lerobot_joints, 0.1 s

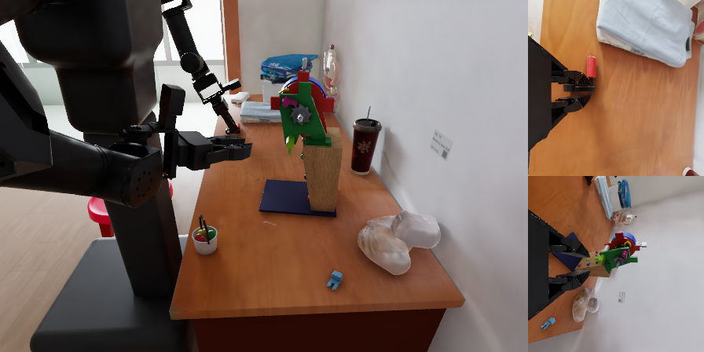R joints 158 -101 -86 -130 -27 -29 -41, 285 -141 251, 82 52 -21, 54 -84 0, 29. L joints 136 86 67 -101 90 -11 10, 225 524 23, 45 2 -89, 7 -100 2, 16. Camera 307 -780 552, 3 86 -51, 100 -4 -1
{"right_j1.pos": 158.4, "right_j2.pos": -100.8, "right_j3.pos": -86.3, "right_j4.pos": -130.5, "right_j5.pos": -27.4, "right_j6.pos": -28.5, "right_j7.pos": -40.7, "right_grip.pos": 31, "left_j1.pos": 136.0, "left_j2.pos": 86.3, "left_j3.pos": 67.3, "left_j4.pos": -101.4, "left_j5.pos": 90.4, "left_j6.pos": -10.6, "left_j7.pos": 9.6, "left_grip.pos": 17}

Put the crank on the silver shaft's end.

{"right_j1.pos": 158.4, "right_j2.pos": -100.8, "right_j3.pos": -86.3, "right_j4.pos": -130.5, "right_j5.pos": -27.4, "right_j6.pos": -28.5, "right_j7.pos": -40.7, "right_grip.pos": 32, "left_j1.pos": 136.0, "left_j2.pos": 86.3, "left_j3.pos": 67.3, "left_j4.pos": -101.4, "left_j5.pos": 90.4, "left_j6.pos": -10.6, "left_j7.pos": 9.6, "left_grip.pos": 4}
